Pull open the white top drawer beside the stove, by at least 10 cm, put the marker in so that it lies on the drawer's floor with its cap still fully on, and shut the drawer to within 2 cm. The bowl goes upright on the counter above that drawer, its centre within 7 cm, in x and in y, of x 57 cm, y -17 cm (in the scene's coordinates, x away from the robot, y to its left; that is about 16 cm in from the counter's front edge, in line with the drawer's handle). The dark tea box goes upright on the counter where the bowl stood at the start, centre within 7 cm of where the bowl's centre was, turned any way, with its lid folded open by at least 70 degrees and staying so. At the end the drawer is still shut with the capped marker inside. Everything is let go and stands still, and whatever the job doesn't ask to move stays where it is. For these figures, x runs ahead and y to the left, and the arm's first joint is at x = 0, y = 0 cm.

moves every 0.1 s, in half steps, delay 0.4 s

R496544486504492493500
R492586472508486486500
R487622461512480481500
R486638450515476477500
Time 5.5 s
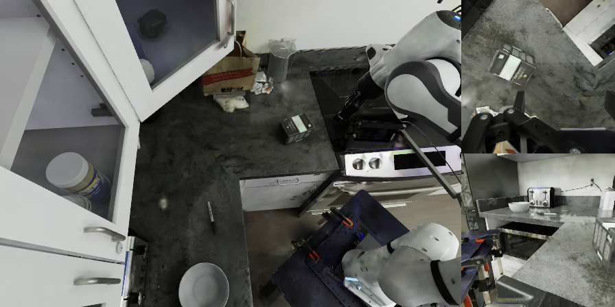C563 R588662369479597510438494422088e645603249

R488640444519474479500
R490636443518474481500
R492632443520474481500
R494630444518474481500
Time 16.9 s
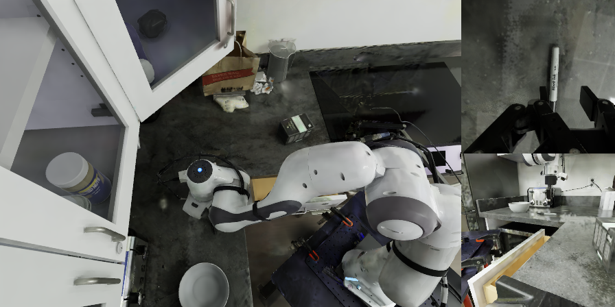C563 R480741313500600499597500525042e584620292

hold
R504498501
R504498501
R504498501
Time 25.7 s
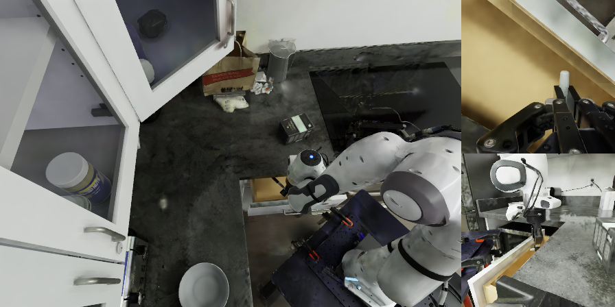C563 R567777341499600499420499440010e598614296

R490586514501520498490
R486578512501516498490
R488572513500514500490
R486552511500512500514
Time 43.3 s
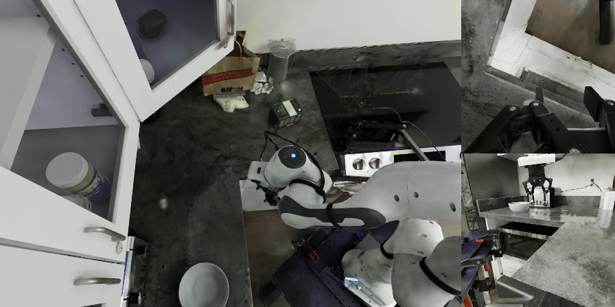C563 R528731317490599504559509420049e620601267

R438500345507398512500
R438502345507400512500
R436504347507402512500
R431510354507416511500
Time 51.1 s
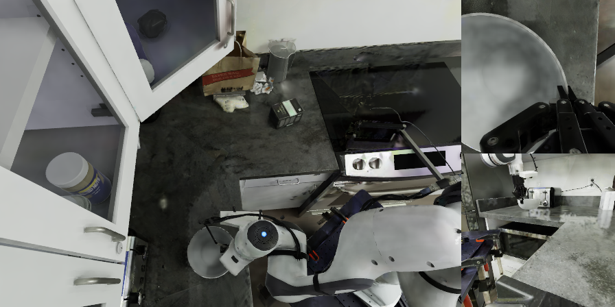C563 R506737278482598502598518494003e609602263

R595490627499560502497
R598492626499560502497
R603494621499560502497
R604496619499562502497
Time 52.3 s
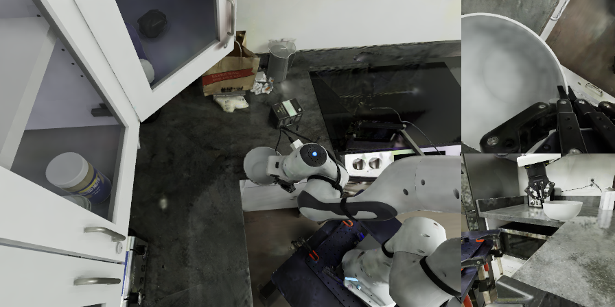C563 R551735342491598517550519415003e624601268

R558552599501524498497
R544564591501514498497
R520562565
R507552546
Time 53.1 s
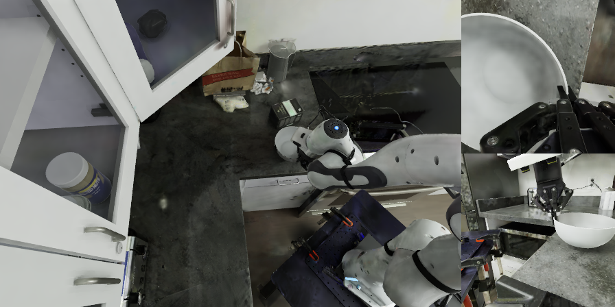C563 R574744365497598518518518403003e618603278

R490508512501496502525
R492508512502496501516
R493508510502496501507
R493510508
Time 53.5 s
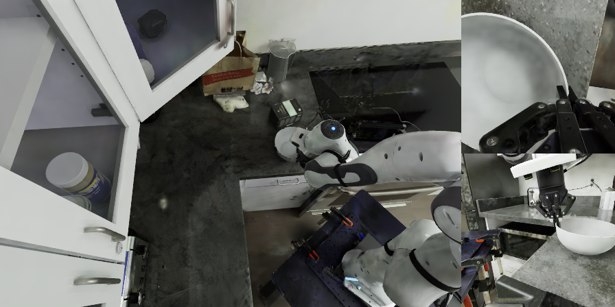C563 R574746366497598518518518403014e615604280

R494508505
R497506503
hold
hold
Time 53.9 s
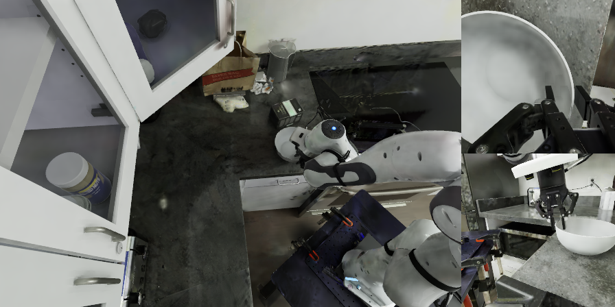C563 R574746367496598519518519404030e614604281

hold
hold
hold
hold
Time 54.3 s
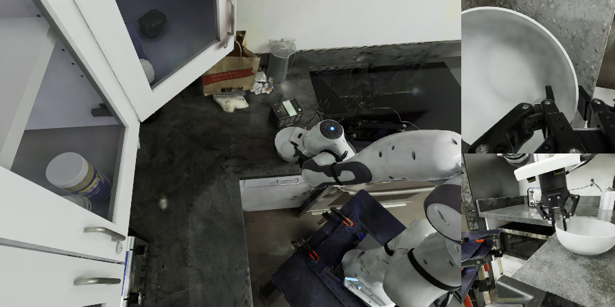C563 R573747368497598519519519404030e613604282

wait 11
R502458492500500500531
R503420484500500500531
R502402515492498498540
R503398547487496496538
R498424596481494492535
R492456629478490491526
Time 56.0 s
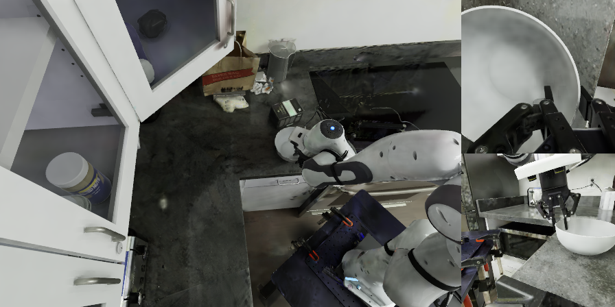C563 R573744368496598520520520404041e615604280

R486486650476488489519
R481508666476486484510
R481520674474486482500
R479526680474484482500
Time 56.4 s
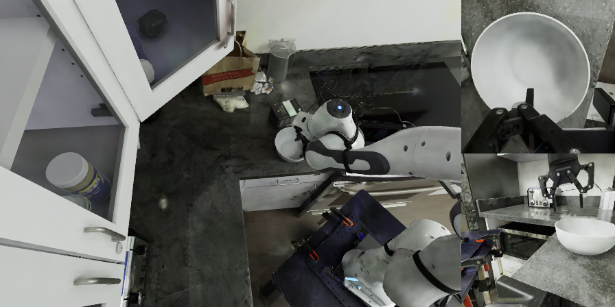C563 R573728377494599514521515403078e618603279

R477524681472484483500
R476524677473484486500
R480526636479488487500
R477536631485490489500
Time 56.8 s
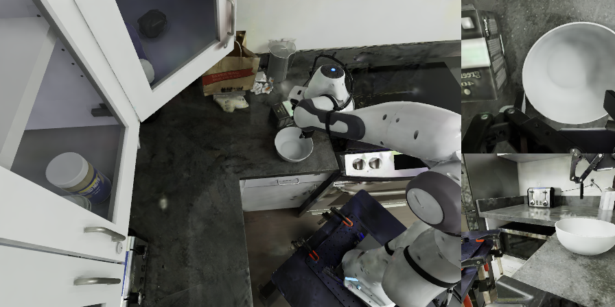C563 R571724399497600503528504404088e606611292

R476544622484490491500
R479566598486492492500
R486588581488494492500
R491582552492496493500
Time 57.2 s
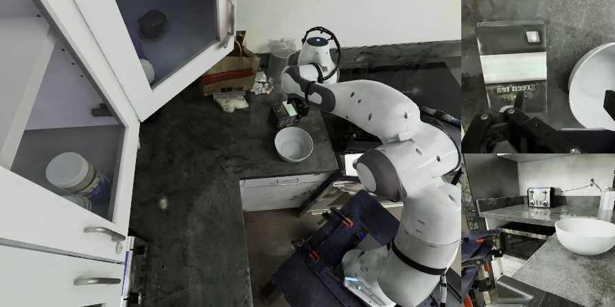C563 R569725419501600494533493406088e597626311

R493562531493498496500
R493536515495500496500
R496518507494500498500
R498512501494500498500
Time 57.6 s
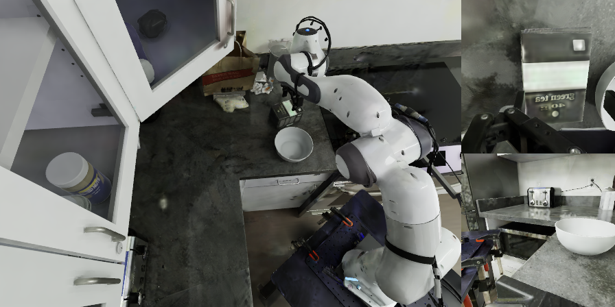C563 R567732430504599489535489407088e594640322

R500514500494500498500
R501518502
R499516504
R499510504
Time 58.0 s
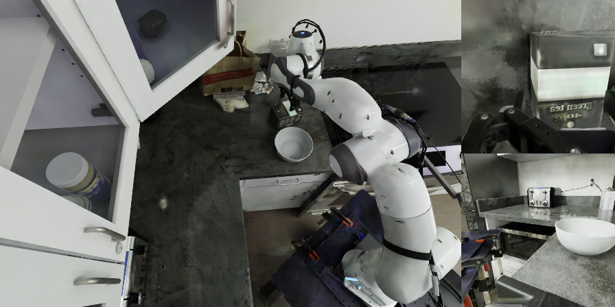C563 R566734432504599489536488407088e594646325

hold
R498496501
R498494499
R501494498
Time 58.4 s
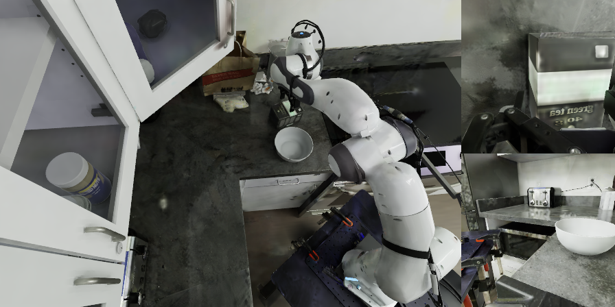C563 R567737432505599487536486408088e594648327

R501498496
R501498496
R501498496
R501498496
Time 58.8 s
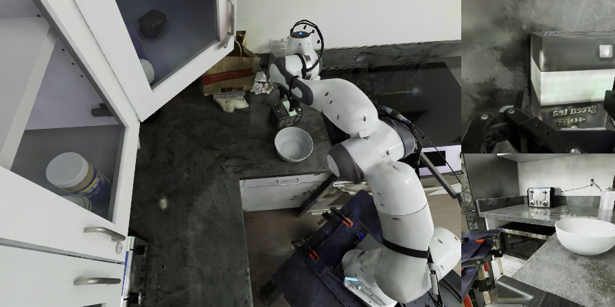C563 R566737433505599487536486408088e594649327

R501498496
R501498496
R502502494
R500504494
R500508492
R501510490
R502512488
R502510488
R502508486
R502504486
R502502486
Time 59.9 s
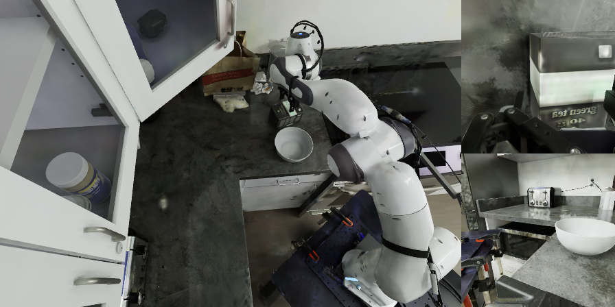C563 R567738432505599486536485408088e594649327

R502500486
R502500486
R503500484
R503500484
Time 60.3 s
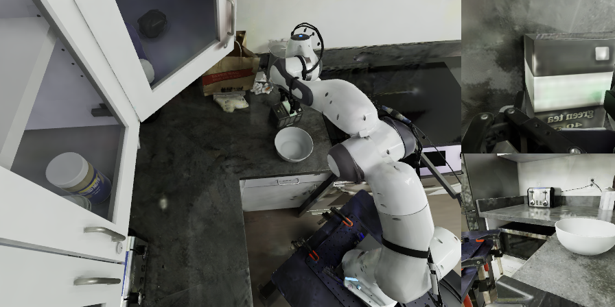C563 R568739430505599485535484408088e594648327

R504502487
R503504489
R505508489
R505510489
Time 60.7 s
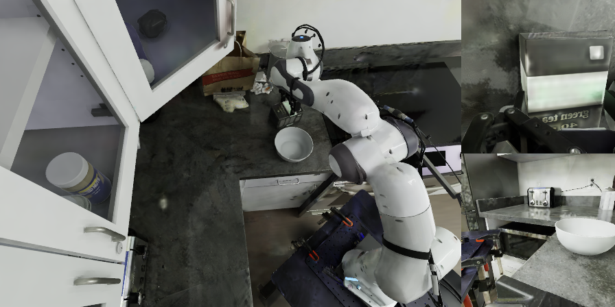C563 R568739428505599485535484408088e594646325

R505512489
R505510491
R504510493
R504506495
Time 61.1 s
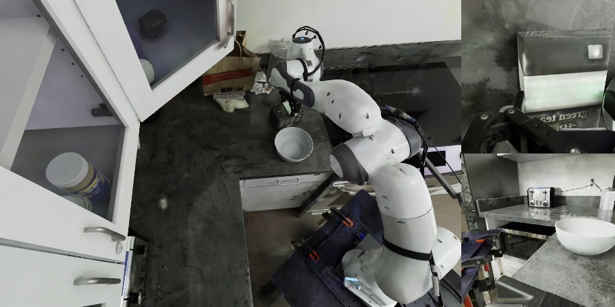C563 R568740427504599485534484407088e594644324

R503502497504498499500
R503502497
R503502497
R503502497
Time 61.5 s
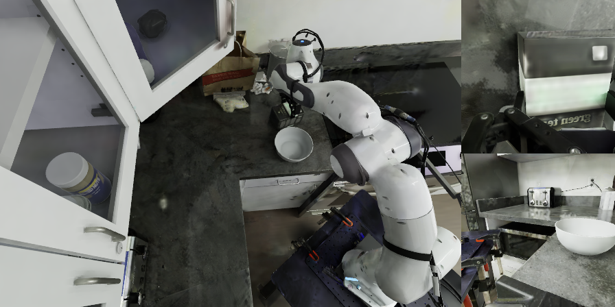C563 R568742426505599485534484407088e594644324

R503500497
R503500497
R504500499
R506500502
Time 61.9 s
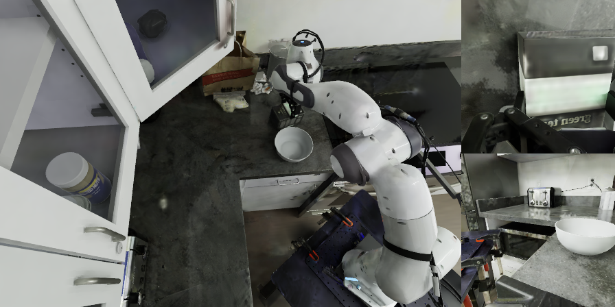C563 R568742426504599485534485407088e593643324

R506500502
R505500504
R505498504
R503498503
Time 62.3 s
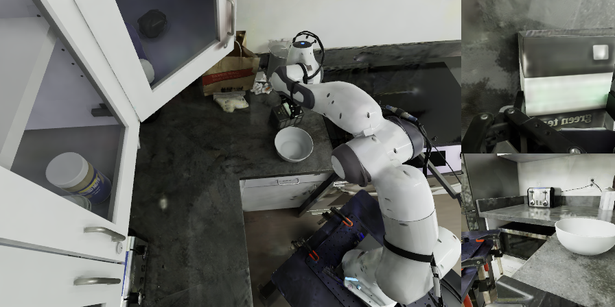C563 R568742425504599486534486407088e593642323

hold
hold
hold
hold
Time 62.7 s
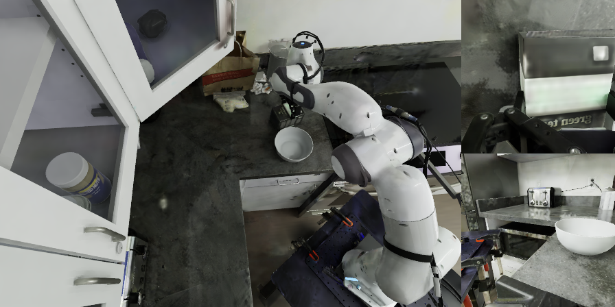C563 R569742426505599486535486407088e593642323

R498500501506500502500
R498502501511502503500
R498504499515502505500
R500504494517502507500
R501502490515500507500
R502500488513500506500
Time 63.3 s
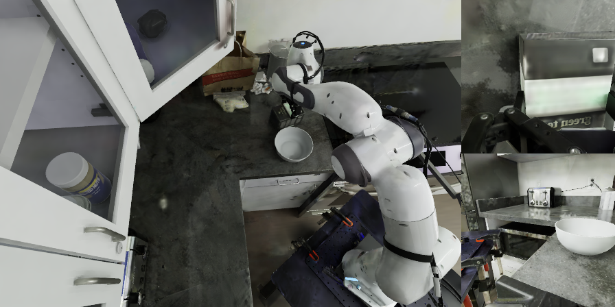C563 R569742427505599489535488407088e593641322

R502498486508500507500
R502498488505502506500
R501498490503502505484
R498500491501502502484
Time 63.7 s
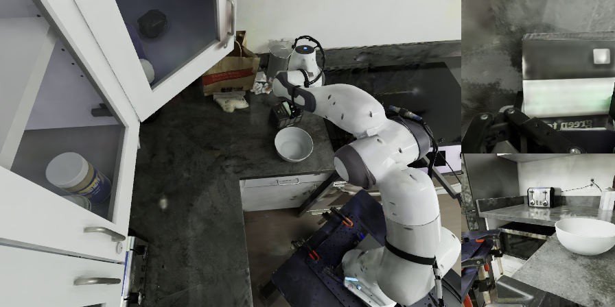C563 R568743428502600498535497406088e593637319

R496500493501502502486
R495500494499502502486
R497502497499502502486
hold
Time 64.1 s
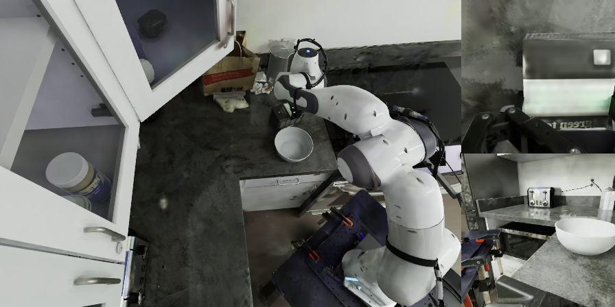C563 R569742427501600500535499406086e594634317

hold
hold
hold
R498486499
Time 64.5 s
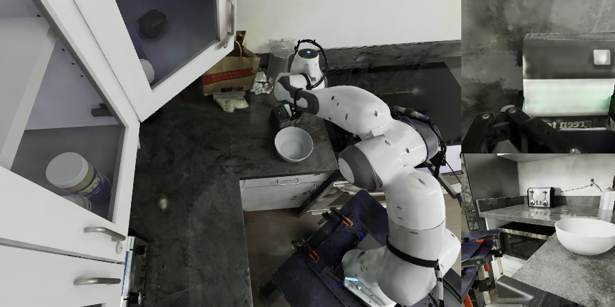C563 R569742426501600500535500406086e594633317

R498472499
R498436499
R500404500
R501376496
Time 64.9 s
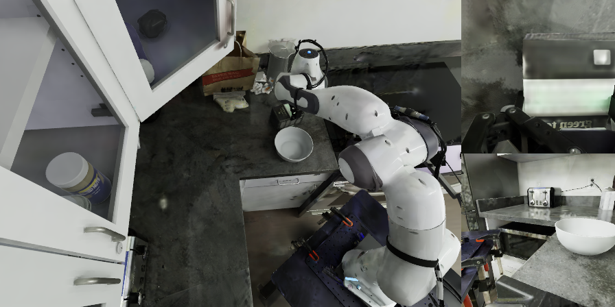C563 R569742426500600500534500406086e594633316

R506358495
R507392498
R511434499497500495490
R511474499496502493490
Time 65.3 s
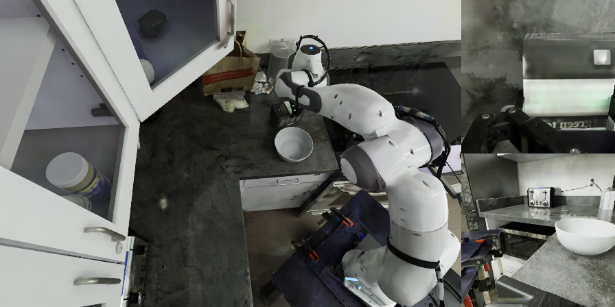C563 R567733426498600501535502406086e595630314

R512496502497502491490
R511500503497502491490
R511500503497502491490
R508498507498502493490
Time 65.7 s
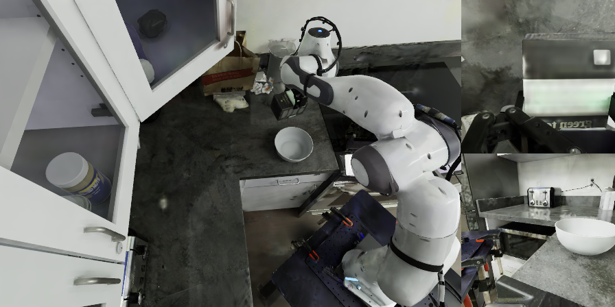C563 R567720426496600501535503406086e597626311

R503498509
R499498510
R500500508
R500500506
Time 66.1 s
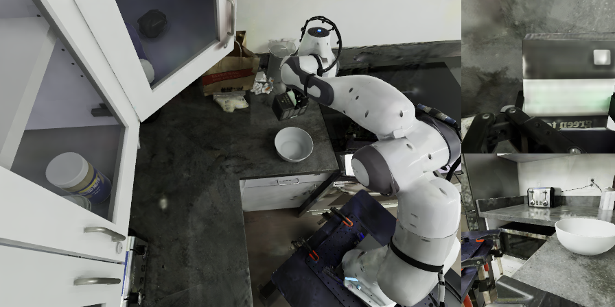C563 R568720425499600500535500406086e597626311

R501500504
hold
hold
hold
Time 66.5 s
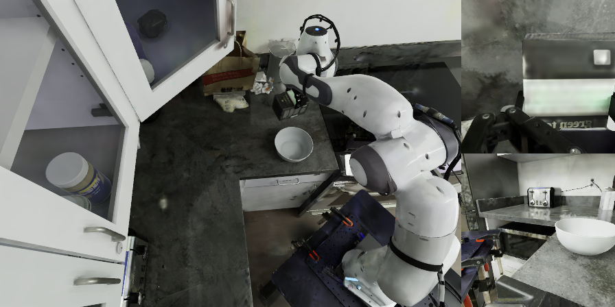C563 R568720426500600500535500406086e597627312

hold
hold
hold
hold
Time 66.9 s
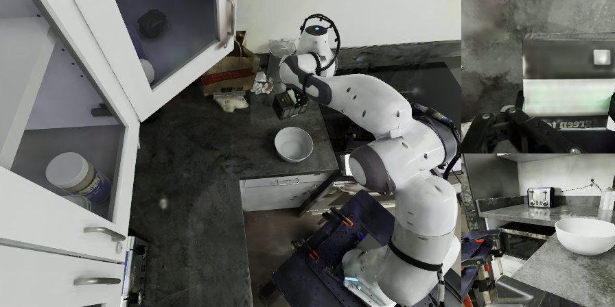C563 R568720426501600500534500406086e597627312

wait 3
R480500456500502500490
R460498413500504500490
R442498374500508500490
R433494350502508501490
R434494338504510501490
R439494335505510504490
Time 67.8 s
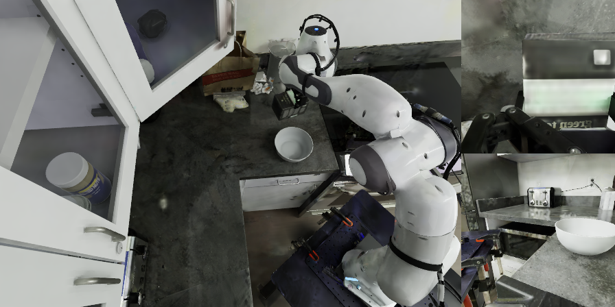C563 R566721424501600499534499406086e597625310

R445496335505510504490
R449498336505510504490
R451500337505510504490
R451500339505510504490
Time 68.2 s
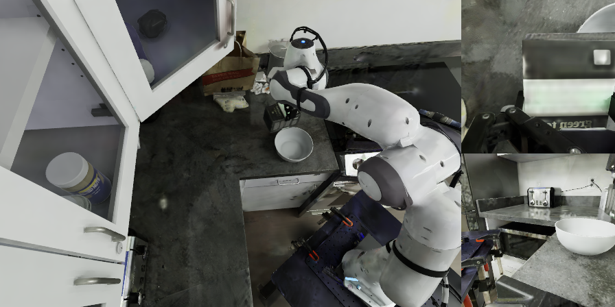C563 R554720404502600498530497405086e597618300

R450500341505510504490
R449502343505510506490
R448504346505510506490
R450508349505510506490
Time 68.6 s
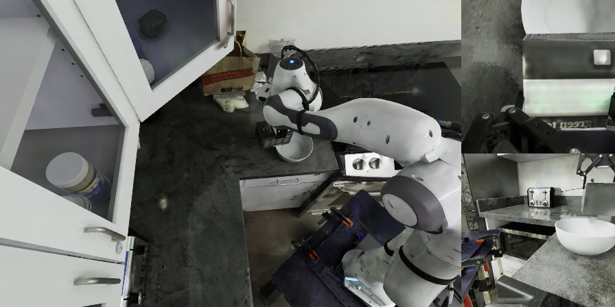C563 R543720382502600498525497403086e600610289

R449514351507510504490
R451518351507510504490
R450520353505512506490
R450520355505512506490
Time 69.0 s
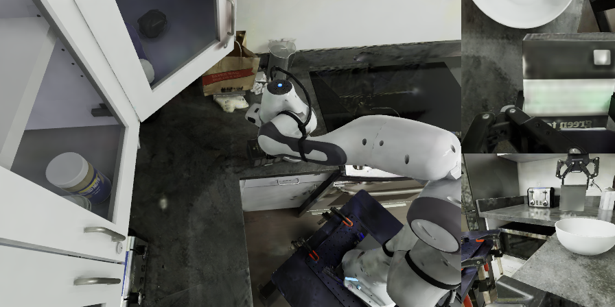C563 R533720360502600497520497402086e604606280

R449520357505512506490
R449518359505510506490
R449520359505510506490
R450520362505510506490
